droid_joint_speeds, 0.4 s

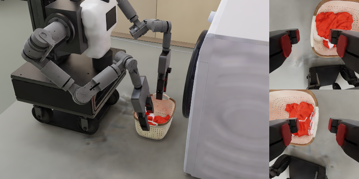R joints 141 -94 36 77 42 -92 -126, 454 -95 173, 13 27 -95, 10 -96 -26, 106. L joints -127 -88 140 -85 -36 100 -58, 453 188 172, 0 -18 -98, 2 -98 18, 106. Camera 868 -1476 1372, -28 78 -56, 94 34 0

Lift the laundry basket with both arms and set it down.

[-0.02, -0.01, -0.02, -0.06, -0.02, 0.06, -0.02, 0.00, 0.03, 0.00, 0.01, 0.03, 0.02, -0.05, 0.02, 0.00]
